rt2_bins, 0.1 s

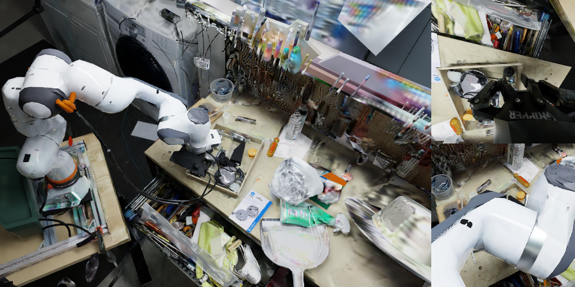R 497 -192 73, -6 6 -100, -63 77 9, 45. Camera 305 -857 1227, 22 53 -82, 92 -39 0

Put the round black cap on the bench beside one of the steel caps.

0 128 128 123 128 128 128 125
